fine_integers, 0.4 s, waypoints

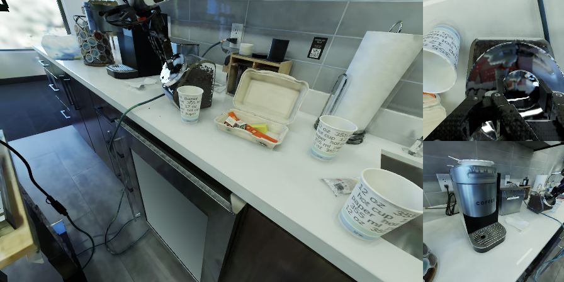R 596 -128 168, 34 -8 -94, 23 97 0, 41. Camera 206 -686 302, 64 53 -56, 68 -73 9
59602,-12778,16812,3260,27687,-564,4149

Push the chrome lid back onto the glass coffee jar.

59867,-12912,16662,3262,27542,-651,6144
